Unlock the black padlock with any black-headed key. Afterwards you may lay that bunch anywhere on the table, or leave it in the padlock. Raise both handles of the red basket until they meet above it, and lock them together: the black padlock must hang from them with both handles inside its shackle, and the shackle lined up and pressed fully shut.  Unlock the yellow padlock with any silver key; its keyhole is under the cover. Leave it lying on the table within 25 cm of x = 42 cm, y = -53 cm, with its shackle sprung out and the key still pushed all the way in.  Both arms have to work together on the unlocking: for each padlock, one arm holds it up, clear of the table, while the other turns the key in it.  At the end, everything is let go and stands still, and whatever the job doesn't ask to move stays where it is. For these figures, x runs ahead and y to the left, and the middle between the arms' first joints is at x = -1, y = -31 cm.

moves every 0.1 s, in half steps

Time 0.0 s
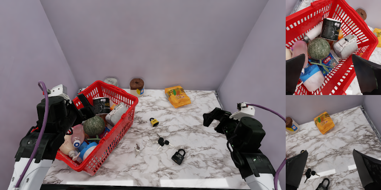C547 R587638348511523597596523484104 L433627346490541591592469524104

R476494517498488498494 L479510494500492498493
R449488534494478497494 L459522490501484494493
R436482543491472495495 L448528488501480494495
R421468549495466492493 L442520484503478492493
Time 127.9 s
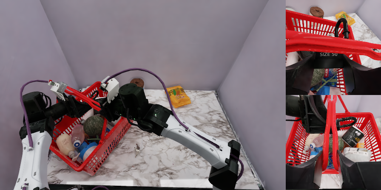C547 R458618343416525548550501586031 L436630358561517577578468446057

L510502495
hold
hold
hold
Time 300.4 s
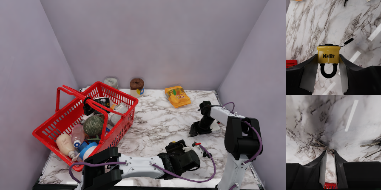C547 R581709361498600499515499401017 L544685332537551578553557438044

R496500486
R499500492
R499500494
R499500494
R499500494
R499500494
R502500496
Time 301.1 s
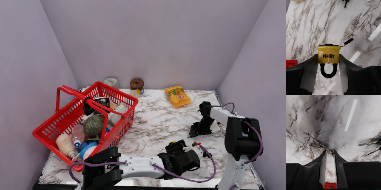C547 R581709360497600498515499401017 L544685332537551578553557438044

hold
hold
hold
hold
hold
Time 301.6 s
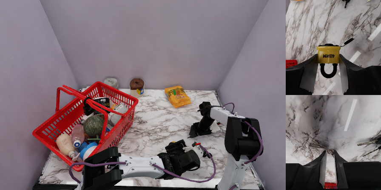C547 R581709359497600497515498401017 L544685332537551578553557438044

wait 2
R502500504
R503500506
R503500506
R501500506
R503500506
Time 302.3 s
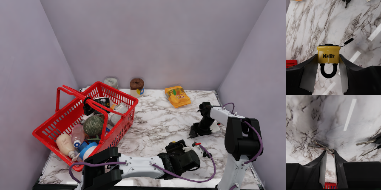C547 R581709359497600497515497401017 L544685332537551578553557438044

R501500506502500500514
R501498506502500500512
R501498506502500500510
R501496508
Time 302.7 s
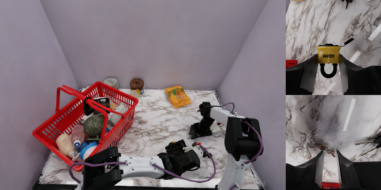C547 R581709358497600496515496401028 L544685332537551578553557438044

R501496510504486500500
R503496510502470500500
R503496510502456500500
R501498512502448500500
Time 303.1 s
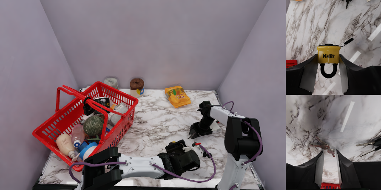C547 R581708359498600497526498403028 L544685332537551578553557438044

R501502508500452500500
R498504502498458500500
R496504500498470502500
R496502500498480502500
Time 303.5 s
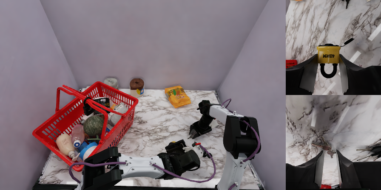C547 R582709359499600497542498409028 L544685332537551578553557438044

R496500502498488502500
R494500505498492502500
R494500505
R494500505
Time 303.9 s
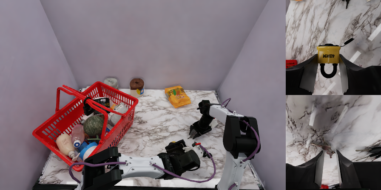C547 R582709359499600497545498411028 L544685332537551578553557438044

R494502505
R494500503
R494500501
R496498500
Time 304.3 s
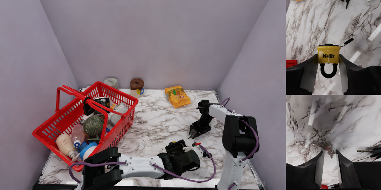C547 R582709360499600496546498411028 L544685332537551578553557438044

hold
hold
hold
hold
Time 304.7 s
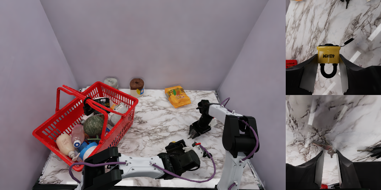C547 R581709360498600496546498411028 L544685332537551578553557438044

hold
hold
R500502502500502500494
R502504502500502500494
R502504502500502500480
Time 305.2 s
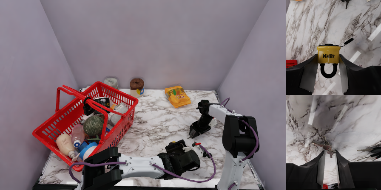C547 R581709360498600496546498411021 L544685332537551578553557438044

R502504502500502500484
R502504502500502498489
R502504502500502498490
R502504502500500498490
R502504502500500498490
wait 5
R502494500
R502486500
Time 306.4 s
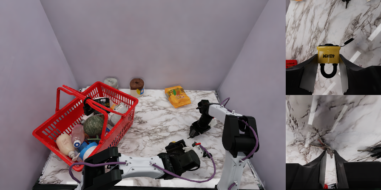C547 R581709360498600496546498411017 L544685332537551578553557438044

R498474498
R493460495
R487448491
R485438488
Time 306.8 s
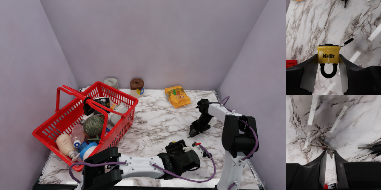C547 R580707360499600495547497412017 L544685332537551578553557438044

R489444489
R493450491
R497456492
R497458494506502501490
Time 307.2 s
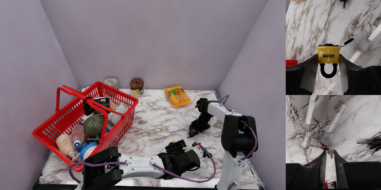C547 R579706359498600493547494412017 L544685332537551578553557438044

R498460498508502501490
R498460498508502501490
R498464498508502501490
R500476496
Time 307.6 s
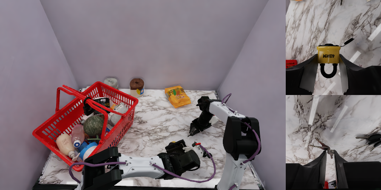C547 R580701360499600497546498411017 L544685332537551578553557438044

R499494494
R499506494
R499512494
R499512494
R500510496
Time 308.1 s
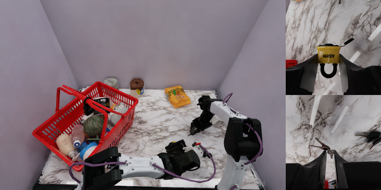C547 R579699359499600498546499411017 L544685332537551578553557438044

R500510496
R500508498
R500508498
R500508500
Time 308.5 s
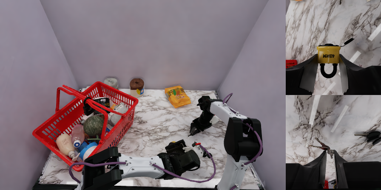C547 R579699359498600497546498411017 L544685332537551578553557438044

R500508500
R500506502
R500506502
R500506502
hold
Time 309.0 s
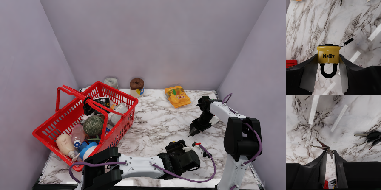C547 R579700359498600496546498411017 L544685332537551578553557438044

hold
hold
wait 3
R485490494509494509490
R470482485516490520490
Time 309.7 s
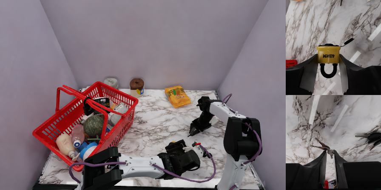C547 R579702358497600496546498411017 L544685332537551578553557438044

R457472479525484529490
R452450483536482534490
R449436498546480537490
R450436501549480539490
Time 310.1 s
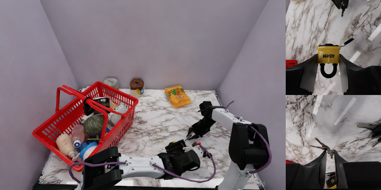C547 R572699352482598505551514415017 L544685332537551578553557438044

R449446498545480539490
R447452496542482538490
R447458496540482536490
R452458499540484532490
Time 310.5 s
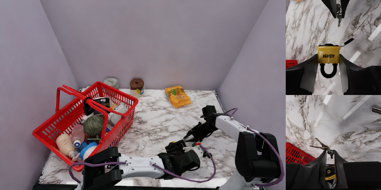C547 R565696348465592515552533421017 L544685332537551578553557438044

R456460505537486528490
R469464509530488519490
R473464511528490517490
R477466511526490515490
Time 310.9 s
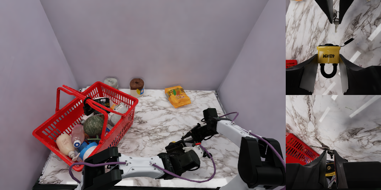C547 R561695347457587522551544426017 L544685332537551578553557438044

R476468505524490515490
R474468503524490514490
R474468503524490514490
R474468503524490514490
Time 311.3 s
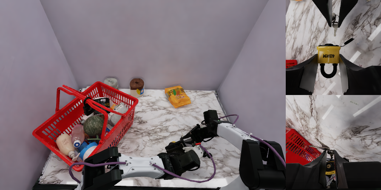C547 R559694346452584525550549429017 L544685332537551578553557438044

R478470504521490512490
R481472508519492508490
R485472508517492506490
R487474507517494504490
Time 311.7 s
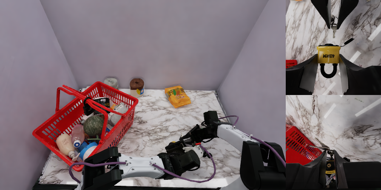C547 R558694345450582527549552430017 L544685332537551578553557438044

R489474507515494504490
R489474507515494504490
R491476507513494505490
R492484505508496503490
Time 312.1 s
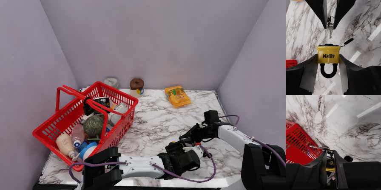C547 R557691346448580530549557434017 L544685332537551578553557438044

R496494502
hold
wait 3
R498500496
R495498490496500500490
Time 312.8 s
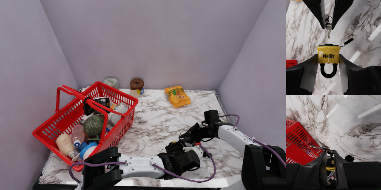C547 R556690346447579531550558435017 L544685332537551578553557438044

R491498487494500503490
R493498487
R492498485494502503490
R492498483494504503490
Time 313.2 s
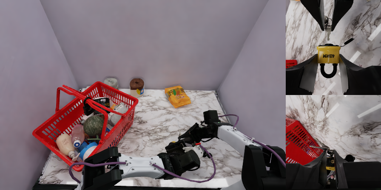C547 R555690345447579530550558436017 L544685332537551578553557438044

R494498485494504501490
R495498490496504500490
R497498494496504500490
R500500496494504501490
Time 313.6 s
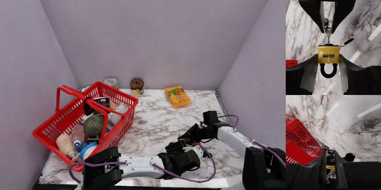C547 R554690344446579530550558436017 L544685332537551578553557438044

R502502496494504501490
R502500496494504501490
R502502496496504500490
R502500496
hold
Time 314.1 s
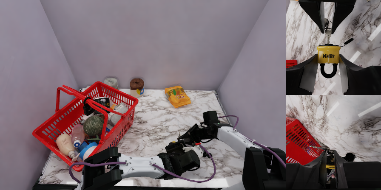C547 R554690344446579529549558435017 L544685332537551578553557438044

hold
hold
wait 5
R500502500
R500500498
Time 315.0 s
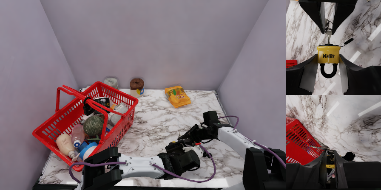C547 R554690344446579529549557434017 L544685332537551578553557438044

R498500498502502498490
R498498498
hold
hold
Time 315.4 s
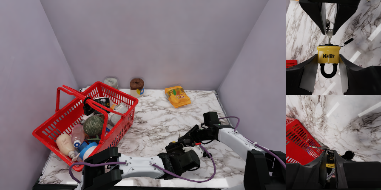C547 R554689343447579530548557434017 L544685332537551578553557438044

R496500500
R494500499
R492500497
R492498497
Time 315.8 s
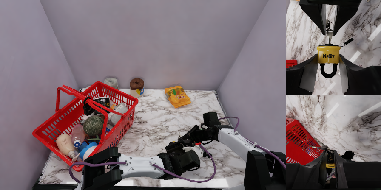C547 R554690342448580530549557434017 L544685332537551578553557438044

R489498495
R487498493
R487498493
R487498493
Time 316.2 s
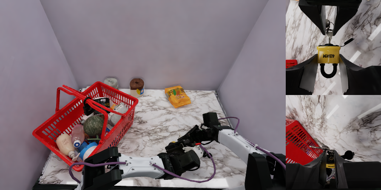C547 R554689342449580532549557434017 L544685332537551578553557438044

R487498493
R489498493
R489498493
R493498495
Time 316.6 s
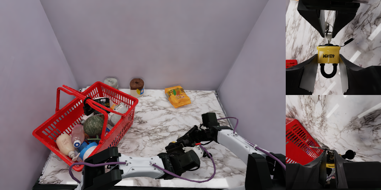C547 R553689342448580531549557434017 L544685332537551578553557438044

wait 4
R502500504
R504500504
R502500504
hold
R498498500502500498490
R498496500504500498490
R496496496
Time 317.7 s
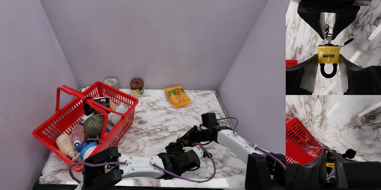C547 R552689341447579530549557434017 L544685332537551578553557438044

R493496495
R491498493
R491498491
R489500487
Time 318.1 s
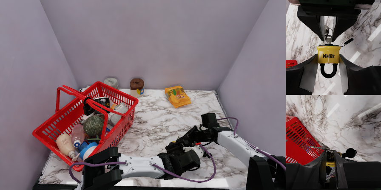C547 R552689340448579531549558435017 L545685332537550578554557438044

R484498486
R489500489
R491500491
R489500491
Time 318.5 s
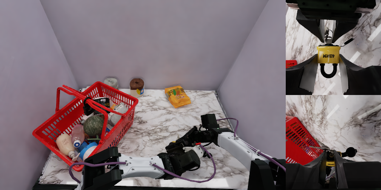C547 R551688340449580532549558435017 L545685332537550578554557438044

R489500491
R489500491
R491500491
R491500491
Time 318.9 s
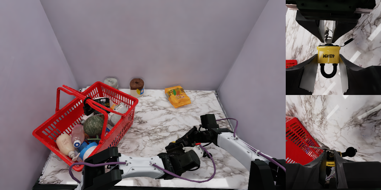C547 R551689340449580532549558435017 L544685332537551578553557438044

R493500493
R493498493
R493498493
R495498492
R495498492
R495498492
R495498492
R495498494
R495498494
R495498494
R496498496
R496498496
R496498496
R496498496
R496498496
R496498496
R496498496
R496498496
R496498496
R496498496
R495498494
R493498493
R493498493489498491490
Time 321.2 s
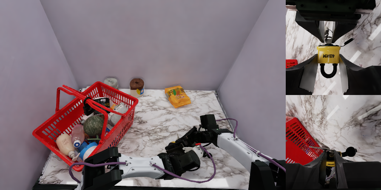C547 R551689340450580533549558435017 L544685332536551578553558438044

R493498493480496480490
R495498492470494469490
R497502492464494466490 L504500500
R501506490460494462490 L506504499496504496490
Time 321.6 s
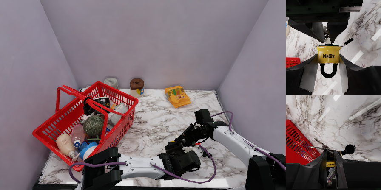C547 R549687340459588524558546433017 L543684333534549580554560441044

R505510487457496460490 L510506497496506496490
R506510485457496458490 L511506495493508495490
R508510483457496458490 L513506494493508495490
R510510483457498458490 L515506492493508495490
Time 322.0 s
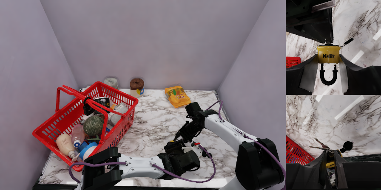C547 R548688341474596508567524430017 L542685333533549581554561442044

R512508483457498456490 L517504492493508495490
R514508482466500466490 L517504492493508495490
R514506482475502475490 L517502492493508493490
R516506482484504484490 L519502492495508492490
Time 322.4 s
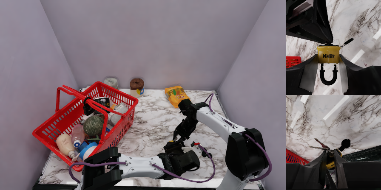C547 R548688341485599497571508430017 L542685333532550581553561441044

R516504482487504487490 L521500492495508492490
R514504484489502487490 L519500494495508492490
R514504484489502487490 L519500494495508492490
R514504484489502487490 L519500494495508492490
R514504484489502487490 L519500494495508492490
R514504484489502489490 L519500494495508492490
R514504484489502489490 L519500494495508492490
R514504484489502489490 L519500494495508492490
R514504484489502489490 L519500494495508492490
